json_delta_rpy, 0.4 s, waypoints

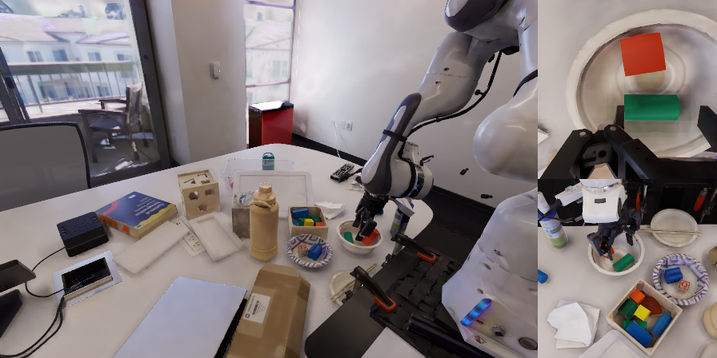R 359 -176 63, 16 13 -98, -65 76 -1, 68. Camera 38 530 647, 65 -59 -48, -66 -75 2

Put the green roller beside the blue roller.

{"arm": {"position": {"x": 9.8, "y": 2.7, "z": -32.5}, "rotation": {"roll": 0.4, "pitch": -0.4, "yaw": -0.3}}}
